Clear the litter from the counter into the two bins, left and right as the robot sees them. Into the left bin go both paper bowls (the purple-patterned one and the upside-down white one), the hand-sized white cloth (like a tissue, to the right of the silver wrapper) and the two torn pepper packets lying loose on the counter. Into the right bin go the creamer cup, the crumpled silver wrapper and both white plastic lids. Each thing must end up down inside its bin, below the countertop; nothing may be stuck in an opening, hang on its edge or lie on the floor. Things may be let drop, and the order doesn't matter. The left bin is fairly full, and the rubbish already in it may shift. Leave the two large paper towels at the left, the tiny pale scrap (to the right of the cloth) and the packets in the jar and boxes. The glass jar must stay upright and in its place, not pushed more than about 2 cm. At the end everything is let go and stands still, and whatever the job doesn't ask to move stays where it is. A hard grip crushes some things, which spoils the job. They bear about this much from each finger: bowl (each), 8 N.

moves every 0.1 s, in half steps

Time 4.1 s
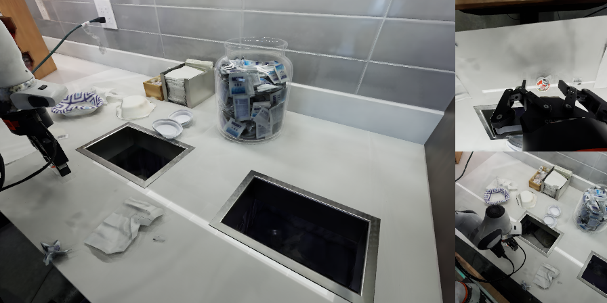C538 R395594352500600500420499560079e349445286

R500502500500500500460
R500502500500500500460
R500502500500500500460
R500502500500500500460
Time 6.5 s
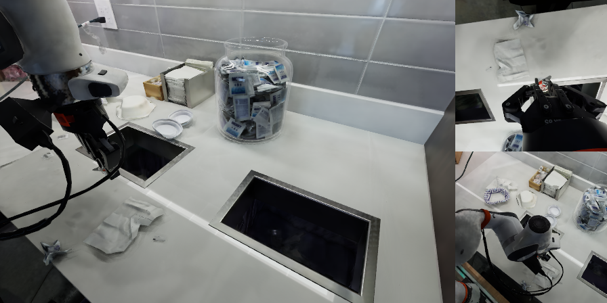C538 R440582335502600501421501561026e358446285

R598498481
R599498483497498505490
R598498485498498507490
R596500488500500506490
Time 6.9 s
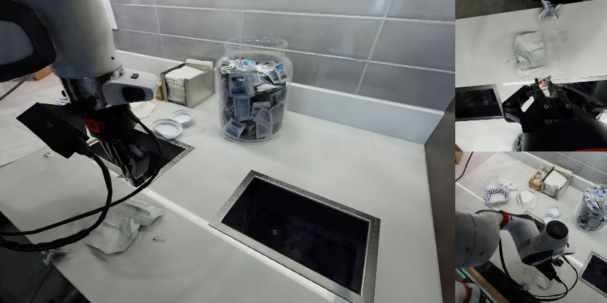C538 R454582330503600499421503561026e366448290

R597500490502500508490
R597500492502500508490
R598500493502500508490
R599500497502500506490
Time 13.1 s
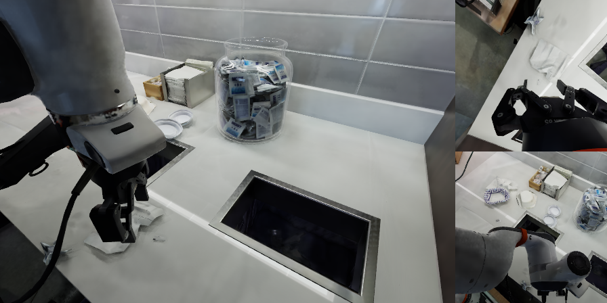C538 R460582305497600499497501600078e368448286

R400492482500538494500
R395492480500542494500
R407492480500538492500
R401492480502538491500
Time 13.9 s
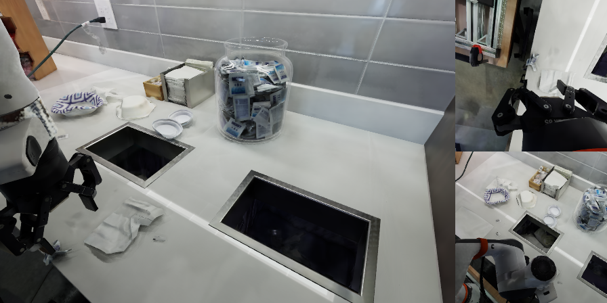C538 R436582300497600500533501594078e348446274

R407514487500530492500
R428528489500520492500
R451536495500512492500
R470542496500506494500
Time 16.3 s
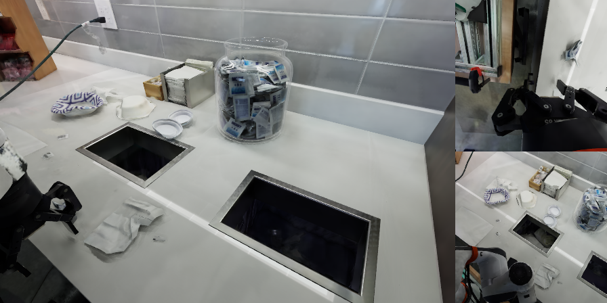C538 R424595298499600500543500590078e348445275

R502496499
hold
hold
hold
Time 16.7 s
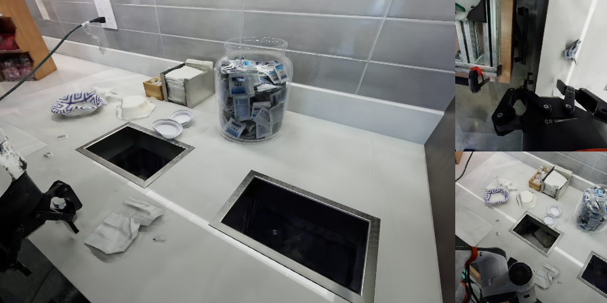C538 R425595298500600500543500590078e347446274

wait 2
R497458503
R494416508
R485414535
R476426563
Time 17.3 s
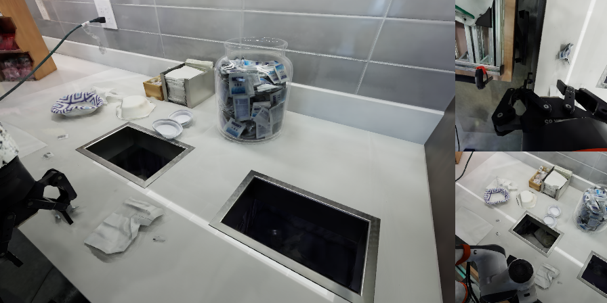C538 R424587300499600500543500590078e340446271

R466454578
R454484590
R451504591
R453514586
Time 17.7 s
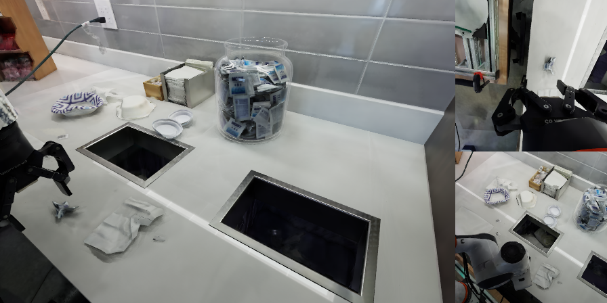C538 R419583312501600500542500591078e334448268

R466514564
R479528545
R488538530
R492548523
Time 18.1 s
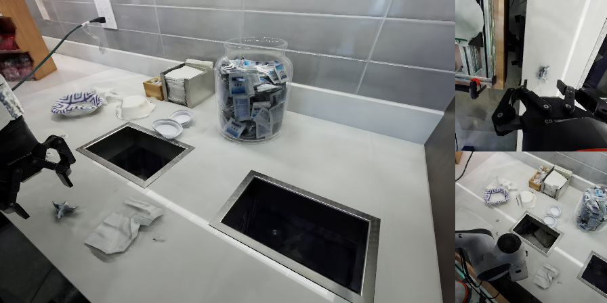C538 R416585318501600500542500591078e336447269

R493548521
R495544518
R497538518
R497534519
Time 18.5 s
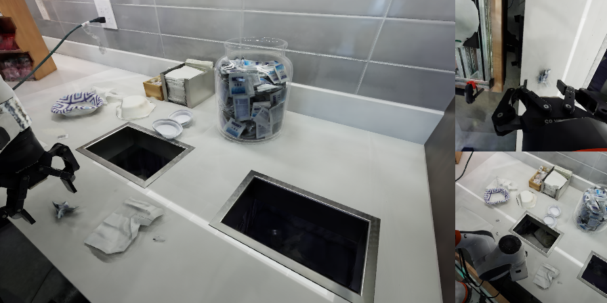C538 R415590319500600500542500591078e341446272

R497532519
R497530518
R497528518
R496522516
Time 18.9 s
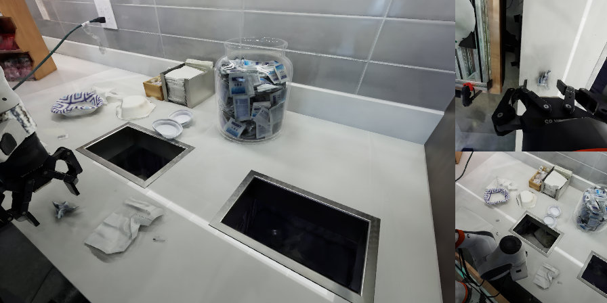C538 R415593319500600500542500591078e344446275

R498518515
R497514513
R499510513
R499510513
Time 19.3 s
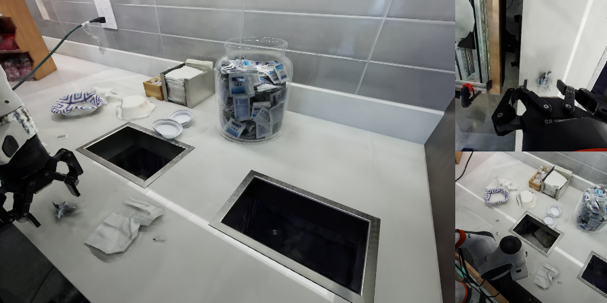C538 R415593320500600500542500591078e346445276

R499510513
R499508511
R500506506
R503504503
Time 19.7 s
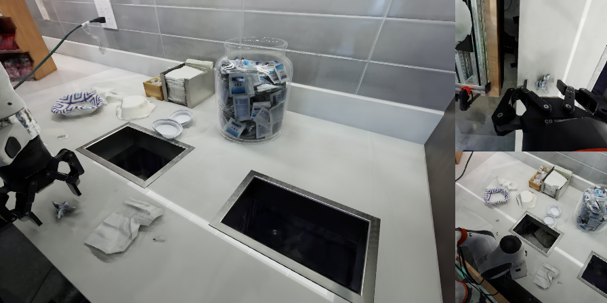C538 R414595321500600500543500590078e347445277

R504500501
R506498500
R504498499
hold
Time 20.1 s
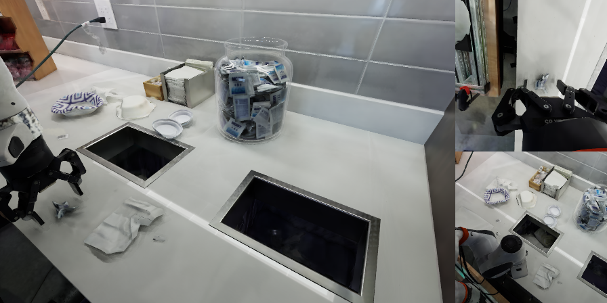C538 R415595321500600500543500590078e347445278

hold
hold
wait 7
R498500499500498500460
R498502499500498500460
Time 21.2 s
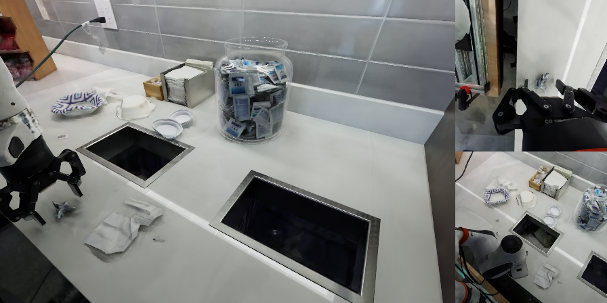C538 R415595321500600500543500590069e347445278

R498502499500500500460
R498502499500500500460
R498502499500500500460
R498502499500500500460
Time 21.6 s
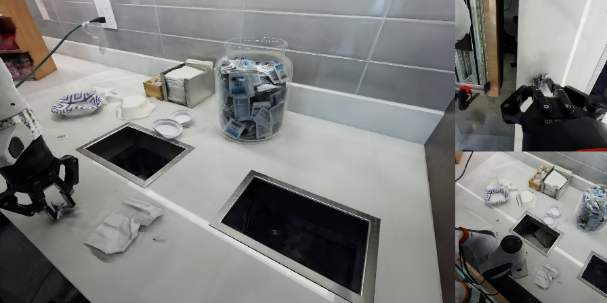C538 R415595321500600500543500590031e347445278

R500502500500500500466
R500502500500500500471
R500502500500500500471
R500502500500500500471
R510458499
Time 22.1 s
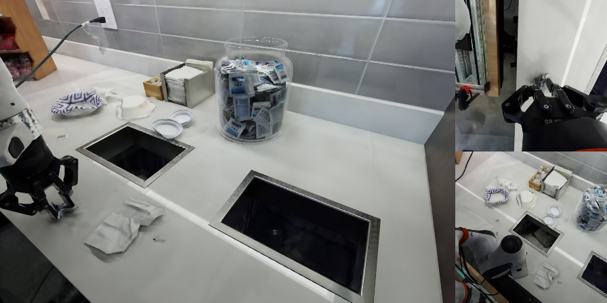C538 R415595321500600500543500590029e347445277

R520414498
R549408499500494500490
R577412499501488498490
R591432498501484498490
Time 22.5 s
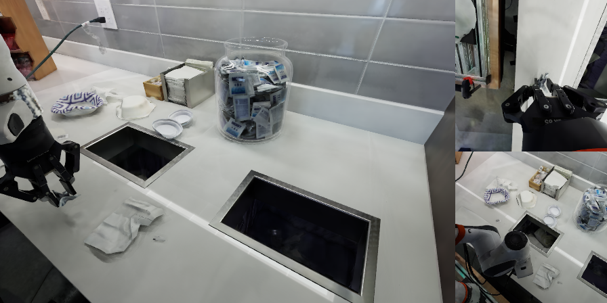C538 R421585321500600501540499592029e342446274

R598462493500478500490
R604482492496472501490
R608498493495468504490
R583506493493476504490
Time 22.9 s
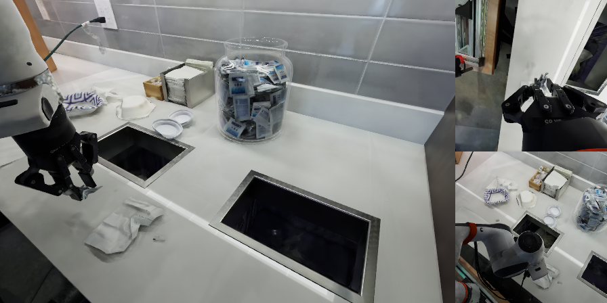C538 R434581321502600502528497596029e347445276

R586508497493476504490
R589508500495474504490
R602504501497470503490
R582502504497478503490
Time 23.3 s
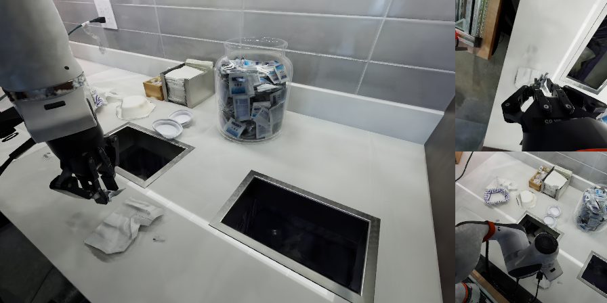C538 R445581319502600501515499599029e357446282

R585502505497476503490
R589504506497474505490
R600502507497470505490
R580502505497478505490
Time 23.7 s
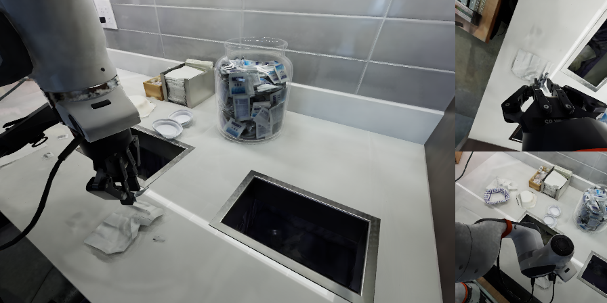C538 R456582319501600501502499600029e365447286

R585504505497476503490
R588504504497474503490
R601502505499470502490
R582502502499478502490
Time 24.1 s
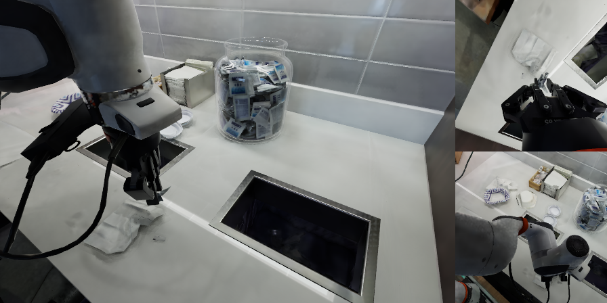C538 R468582319501600501489499599029e373450291

R587502501497476503490
R591504499497474503490
R604502500497470503490
R584502502499478502490
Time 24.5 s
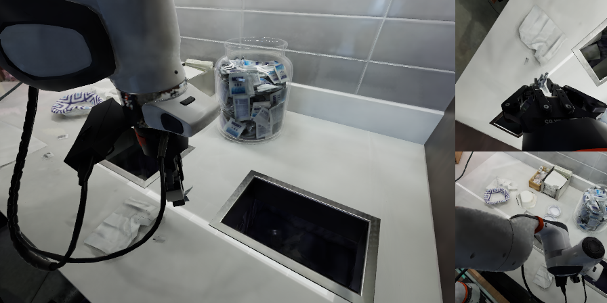C538 R479582319502600501476500597029e380453295

R588504502499476504490
R590506504499474504490
R604504506499470502490
R583504508499478502490
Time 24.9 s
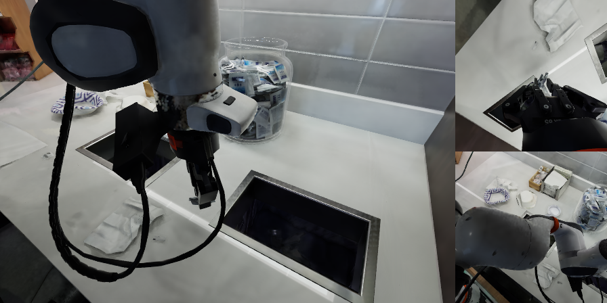C538 R490582318501600501464500593029e388458298

R588504509499476502490
R590506510499474502490
R596504510499472502490
R583504508499478502490
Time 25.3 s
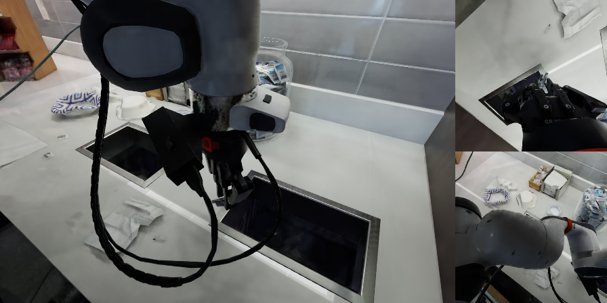C538 R501583317501600500452501588029e395463300

R577504508499480504490
R567504510501482504490
R561502512501482502490
R555502512501484502490
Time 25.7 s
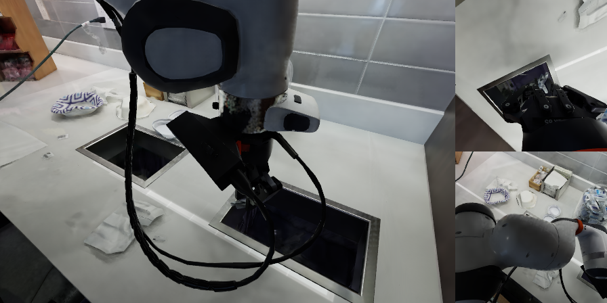C538 R510583317501600500444500583029e401468301

R547502512501488502490
R541500512501490502490
R536500511501492502490
R532500510501492502490
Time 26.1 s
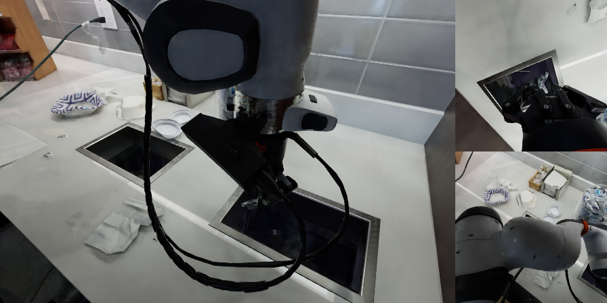C538 R514584317501600500440501580029e404471301

R530500510501492502490
R530500510501492502490
R524500510
R517498510
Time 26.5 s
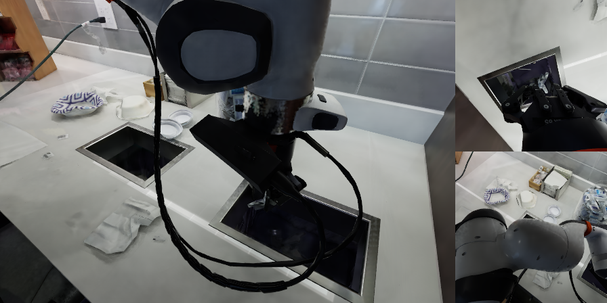C538 R517584317501600500437501578029e406473301

R511498509
R509498510
R507498510
R507498510
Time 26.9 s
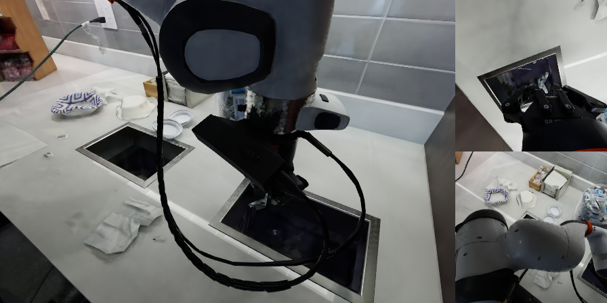C538 R518584318501600500437500578029e407474301

R507498509
R505500505
R503500503
R502502499
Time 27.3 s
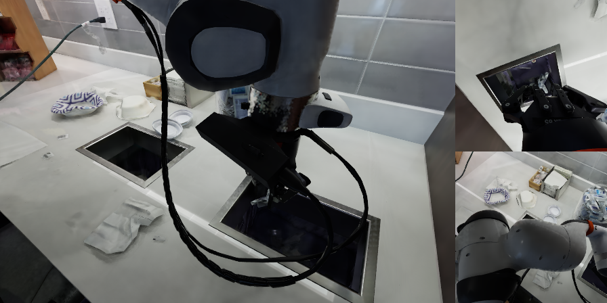C538 R518584318500600500437500577029e408475302

hold
hold
hold
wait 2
R498492501500500500524
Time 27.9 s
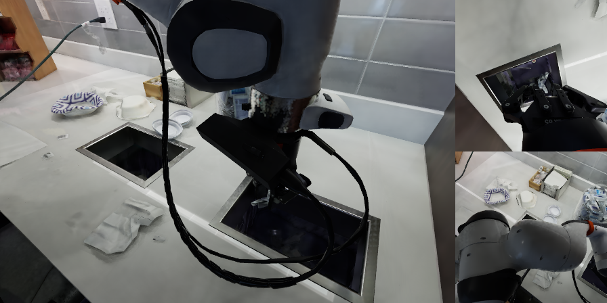C538 R519584318500600500437500578029e408475302

R498486501500500500524
R475486522500494500540
R453486540500486500540
R431488557500478500540
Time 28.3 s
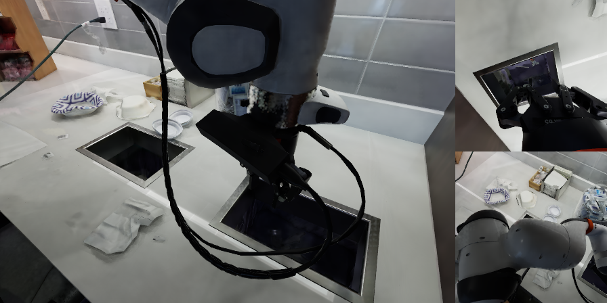C538 R517583322499600501434499576061e407474302

R413488562498474501532
R405486560498472499522
R405486555497472497513
R406486551496472495500
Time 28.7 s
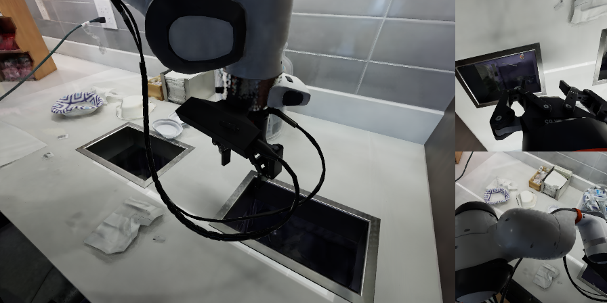C538 R506583334497600502426496567088e402469304

R407488547494472493500
R409490544494470493500
R409490546496470493500
R410490548496470493500
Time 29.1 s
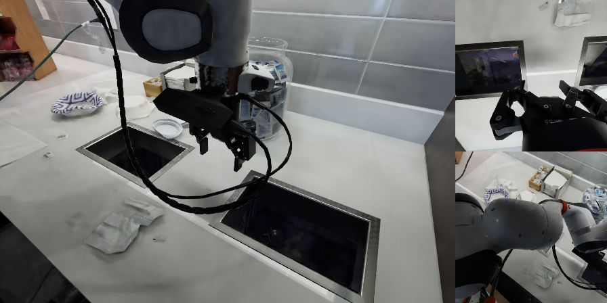C538 R495582344497600502417496556088e395465305

R411490546496472493500
R414490549496472493500
R418490550498470492500
R421490553498470492500
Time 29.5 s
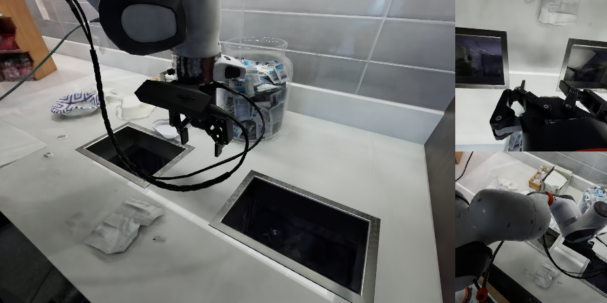C538 R483581354496600501411496545088e390461306

R428490555498470492500
R431490559498472492500
R436492561498472492500
R441494564498470492500
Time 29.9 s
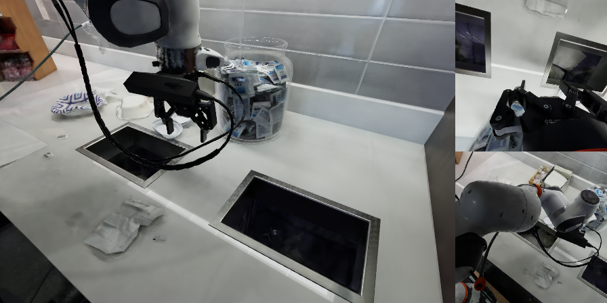C538 R473581366496600501405496532088e387460308

R448494566498470492500
R453494569498470492500
R462494573498472492500
R470494577498472492500
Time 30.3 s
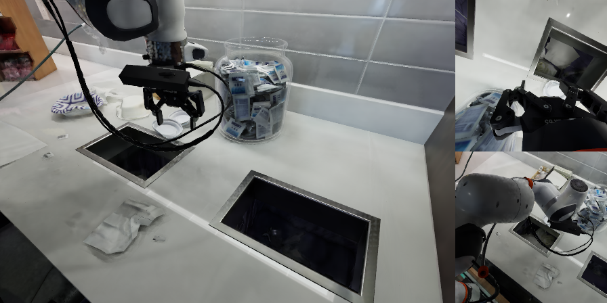C538 R465580378496600501402496519088e385460311

R477496581498472492500
R484502585496470493500
R487506589496470495500
R492508590495470495500
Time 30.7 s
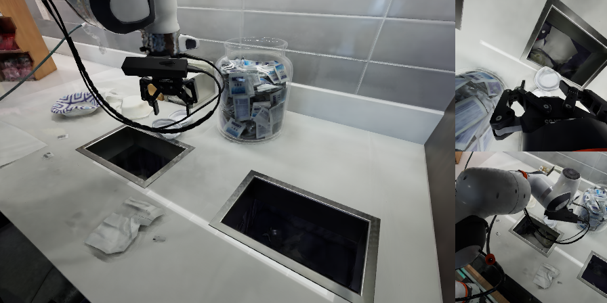C538 R461579392498600502400498506088e385462315

R495508593495470495500
R497508594495472495500
R500508596495472495500
R500508596495472495500
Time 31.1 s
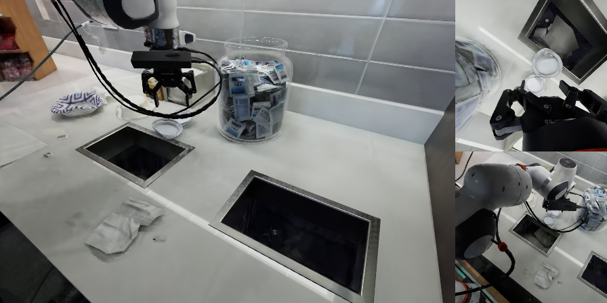C538 R458579406498600502400498492088e387467321

R500508596495470495500
R500508598496470495500
R504530588496476495500
R506552581496480495500
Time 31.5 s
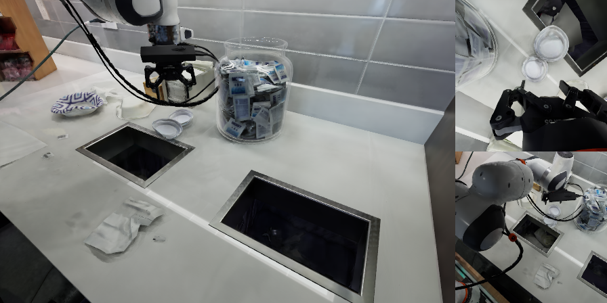C538 R456580420497600502402498480088e389474327

R510558559495486495500
R514576529495490495500
R518580505494494493500
R518580491496494493500
